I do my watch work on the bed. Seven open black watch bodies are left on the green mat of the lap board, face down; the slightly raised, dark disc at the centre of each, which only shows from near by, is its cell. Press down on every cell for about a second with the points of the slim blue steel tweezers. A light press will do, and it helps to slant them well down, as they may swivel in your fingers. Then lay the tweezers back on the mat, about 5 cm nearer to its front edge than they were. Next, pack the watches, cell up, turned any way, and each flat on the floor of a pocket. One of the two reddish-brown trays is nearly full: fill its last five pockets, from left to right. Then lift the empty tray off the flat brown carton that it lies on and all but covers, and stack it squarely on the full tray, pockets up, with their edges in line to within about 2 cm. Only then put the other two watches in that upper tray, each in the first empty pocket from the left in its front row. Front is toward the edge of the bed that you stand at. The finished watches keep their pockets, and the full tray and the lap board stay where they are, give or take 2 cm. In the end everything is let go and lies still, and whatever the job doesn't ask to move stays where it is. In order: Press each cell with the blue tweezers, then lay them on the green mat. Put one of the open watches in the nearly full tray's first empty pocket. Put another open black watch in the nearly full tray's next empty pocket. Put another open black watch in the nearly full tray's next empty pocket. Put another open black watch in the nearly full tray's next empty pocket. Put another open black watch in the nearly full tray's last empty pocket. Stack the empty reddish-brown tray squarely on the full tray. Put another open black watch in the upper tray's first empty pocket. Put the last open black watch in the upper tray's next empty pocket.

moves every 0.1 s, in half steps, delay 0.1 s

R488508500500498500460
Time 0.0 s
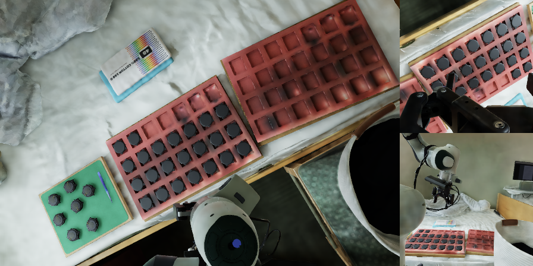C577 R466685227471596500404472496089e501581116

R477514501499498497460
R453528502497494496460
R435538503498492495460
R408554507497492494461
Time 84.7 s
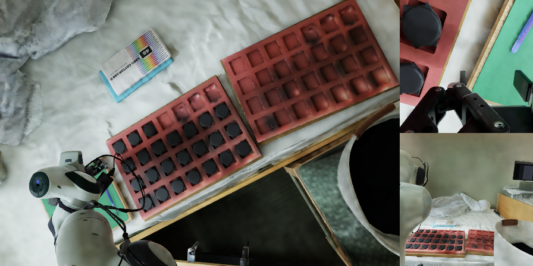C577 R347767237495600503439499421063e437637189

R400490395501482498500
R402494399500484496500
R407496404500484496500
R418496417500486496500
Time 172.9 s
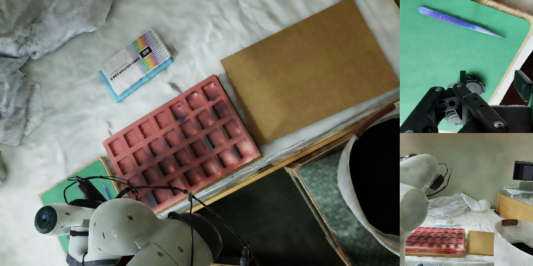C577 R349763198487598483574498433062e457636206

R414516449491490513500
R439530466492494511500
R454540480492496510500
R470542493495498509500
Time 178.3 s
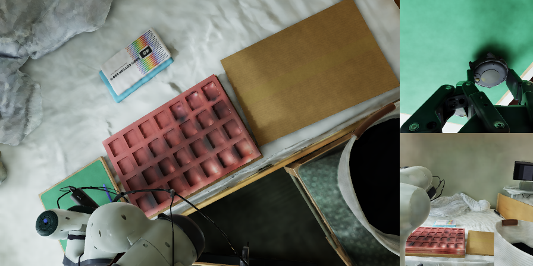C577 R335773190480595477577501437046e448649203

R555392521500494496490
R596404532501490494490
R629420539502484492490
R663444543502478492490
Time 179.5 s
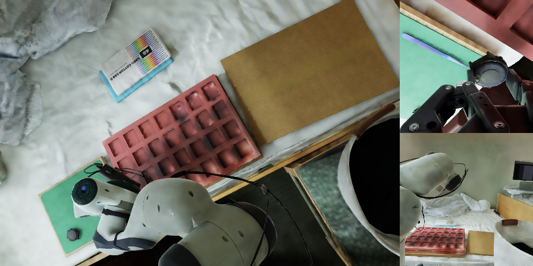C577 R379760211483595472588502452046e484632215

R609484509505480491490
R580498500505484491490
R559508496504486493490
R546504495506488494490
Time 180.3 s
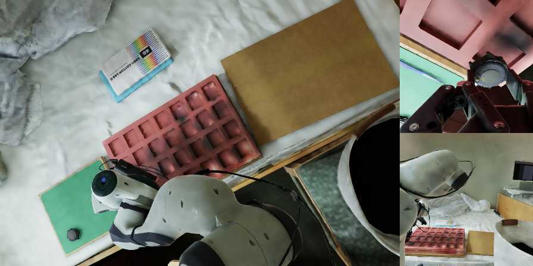C577 R389762213485594471590501457046e492630215

R529492497506492494490
R528490499506494494490
R524490502505496496490
R520490504504496497490
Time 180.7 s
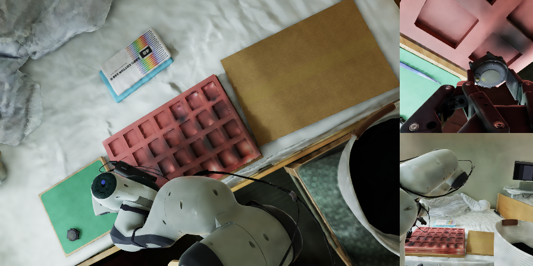C577 R391761212487595472591500460046e492629214

R514494503
R508498502
hold
R495502497
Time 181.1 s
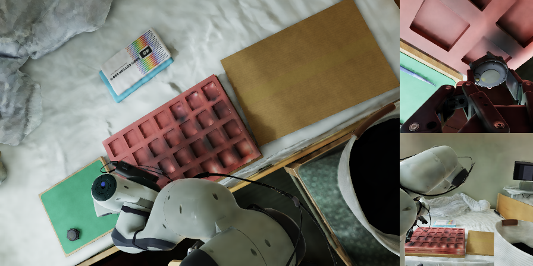C577 R393760213489596473592500461046e492627213

R493502496
R493502496
R492502498
R492502498
R492502498
R492502498
R492502498
R493506501
R495512504
R496516507
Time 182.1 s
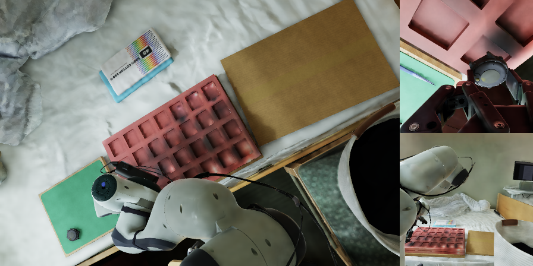C577 R393761212489596473592500461046e492627214

R498520508
R498522508
R498524508
R497524510
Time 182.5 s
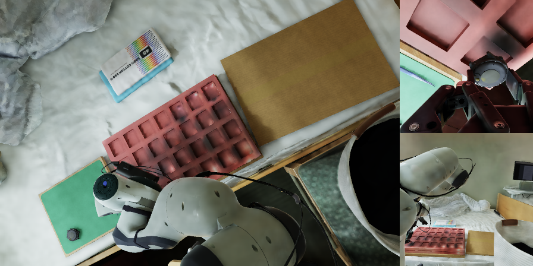C577 R393762212489595472592499461046e493629214

R497524510
R495524509
R493524508
R493524508
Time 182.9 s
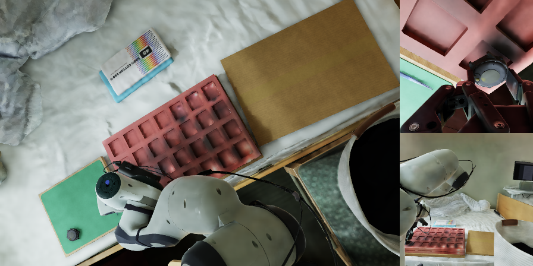C577 R394764212489595472592499461046e492630215

R492524510
R492518510
R491514509
R491512509
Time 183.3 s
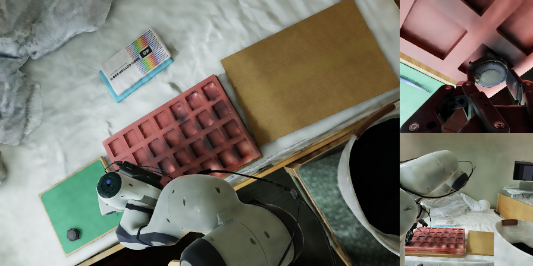C577 R394766212489595471592499461046e492631215

R492510510
R492510510
R493508508
R493506505
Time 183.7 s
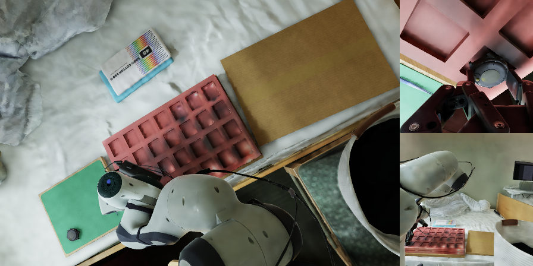C577 R393767213489595472592499461046e491632215

R496502503
hold
hold
hold
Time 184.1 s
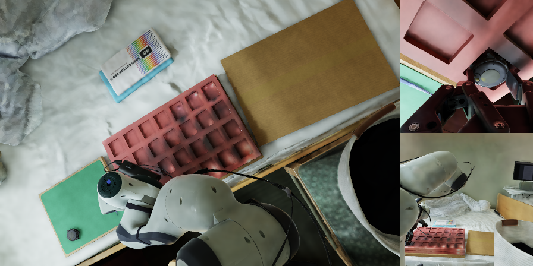C577 R393767214488596473592500461046e490632215

hold
R501498498500502500514
R501498498500502500508
R501500498500502500508
hold
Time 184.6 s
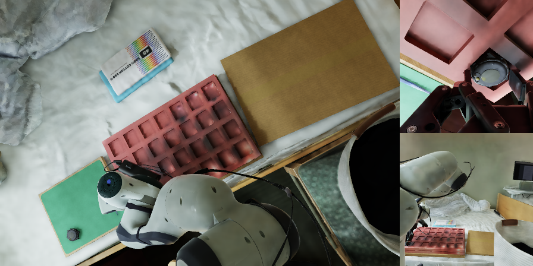C577 R392767214488596473592500461053e490632215

hold
hold
hold
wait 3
R501484498
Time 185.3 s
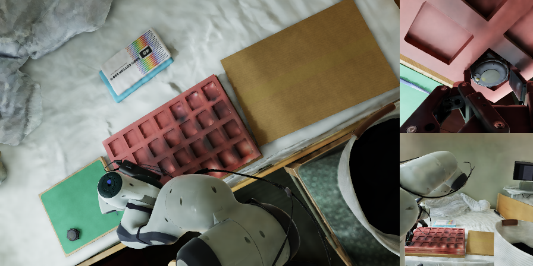C577 R393768213488596473592500460053e490632215

R503470499
R495450497
R491434495
R475438487499502497500
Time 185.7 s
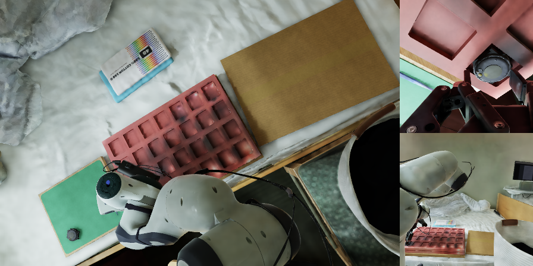C577 R390764213486595473592502460053e490631215

R462450477498504495500
R439468462497508494500
R417482452495510493500
R388492446495512493500
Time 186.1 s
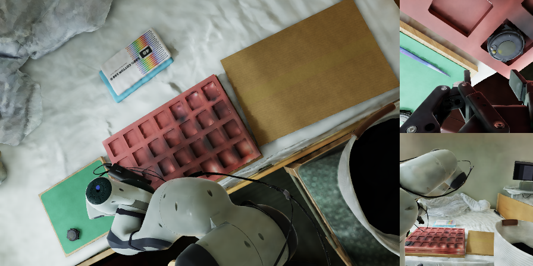C577 R383760209484595473590503457053e487630214

R364496444494514494500
R351504444495514497509
R346510443492516498509
R347516446491518500507
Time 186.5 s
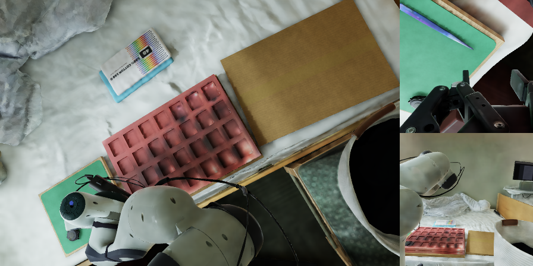C577 R363758199483595473587502451062e473633212

R346518448491518500500
R347518451491518500500
R345518450491518500500
R349518452491518500500
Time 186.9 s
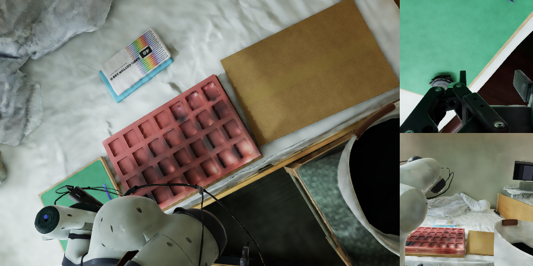C577 R342759189480594472583502445063e457640207

R355518453491518500500
R377526462492514498500
R395534470493512496500
R427550483494510494500
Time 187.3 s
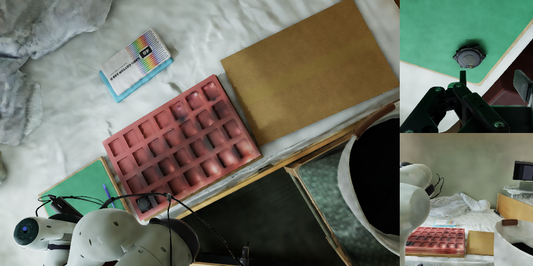C577 R322761181475593472579503439063e445648200

R449562493495508493500
R472564501495506493500
R486562504495504493500
R494544506495502493500
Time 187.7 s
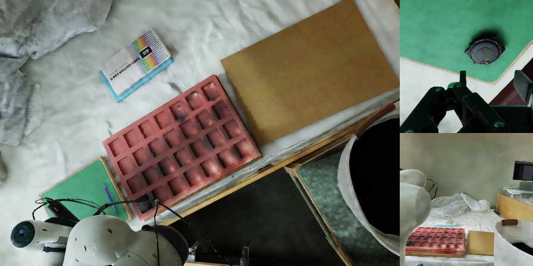C577 R316768179474593472578503437063e439655196

R497526505497502494500
R499512506496500495500
R500506504
R501504503
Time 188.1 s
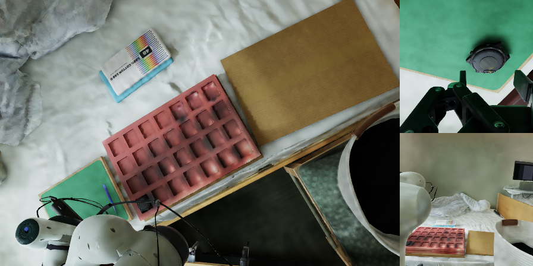C577 R316771180474592472577502436063e438658195

R502504501498498495500
R503506499498496495500
R503504499
R500504500
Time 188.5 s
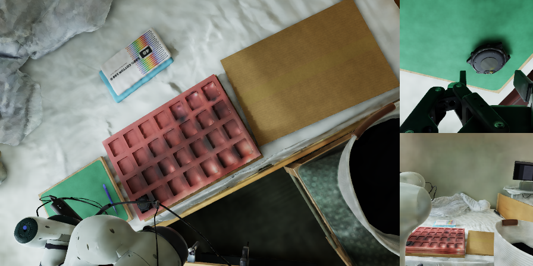C577 R316771180476593471577500436063e437659194

hold
hold
hold
hold
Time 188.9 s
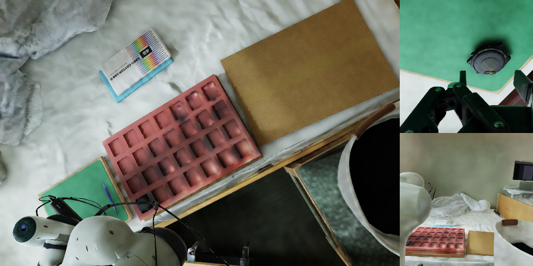C577 R316772180477593471577500437063e437659194

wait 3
R503508499
R501518498
R501526498
R498530499
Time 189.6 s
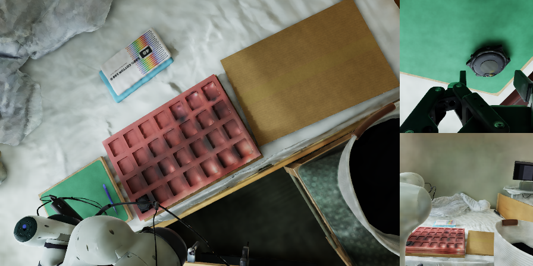C577 R316773180477593471578499437063e437660194

R496524500
R493514501
R493506501
R493502501
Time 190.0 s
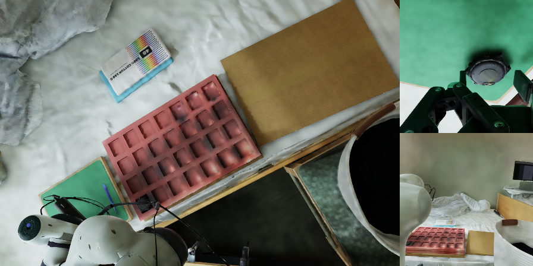C577 R317776180478593470578499437063e436662193

R495500502
R496500500
R497500501501502503460
R497502501499502502460
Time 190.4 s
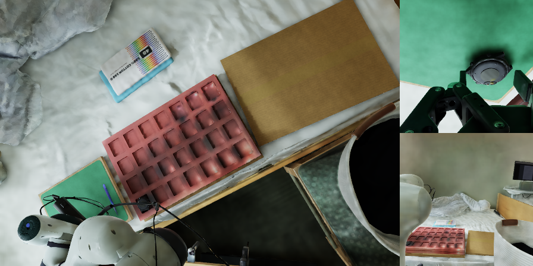C577 R316776180478593471578499437059e436662193

R497502501499502502460
R498500499499502502460
R498500499499500502460
R498500499499500502460
